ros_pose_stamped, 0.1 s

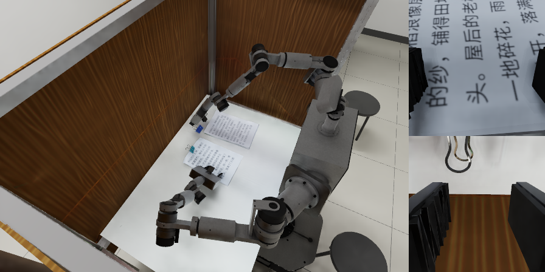R 588 -131 97, 45 0 -89, 0 100 0, 40. L 342 90 20, -8 -74 -67, -99 11 -1, 72. Camera 93 682 1207, 28 -53 -80, -89 -46 0
right_pose: {position: {x: 0.5881, y: -0.1307, z: 0.0967}, orientation: {x: -0.001, y: 0.972, z: 0.002, w: 0.234}}
right_gripper: {position: 0.0402}
left_pose: {position: {x: 0.3420, y: 0.0901, z: 0.0201}, orientation: {x: 0.607, y: -0.683, z: 0.273, w: 0.302}}
left_gripper: {position: 0.0720}

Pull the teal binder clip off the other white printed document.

right_pose: {position: {x: 0.5877, y: -0.1334, z: 0.0942}, orientation: {x: -0.004, y: 0.973, z: 0.000, w: 0.233}}
right_gripper: {position: 0.0407}
left_pose: {position: {x: 0.3400, y: 0.0901, z: 0.0194}, orientation: {x: 0.607, y: -0.685, z: 0.268, w: 0.301}}
